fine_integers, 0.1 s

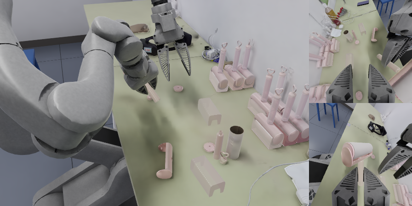R 420 14 122, 36 51 -78, 89 7 45, 21. L 527 16 159, 12 -46 -88, -96 15 -21, 66. Camera 161 -839 677, 26 78 -57, 95 -31 0
42022,1428,12239,-18512,-22617,-10137,2071,52691,1633,15877,18065,-22235,6609,6553

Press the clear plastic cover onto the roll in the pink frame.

42026,1445,12248,-18507,-22618,-10142,292,55775,86,14741,18885,-21710,6397,6586
